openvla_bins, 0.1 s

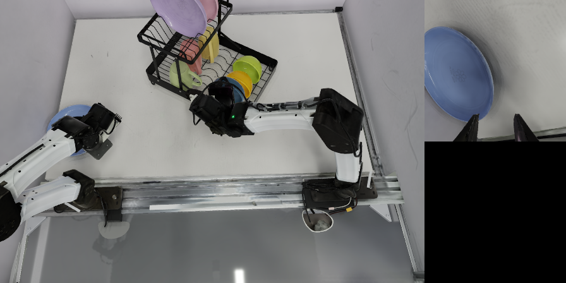R 35 -188 967, 7 -79 61, 15 61 78, 7. L -377 4 1012, -26 7 96, 72 67 15, 39. Camera 1009, -2 -40 -92

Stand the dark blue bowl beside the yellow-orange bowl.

127 129 130 129 129 127 0 127 129 130 128 127 128 106
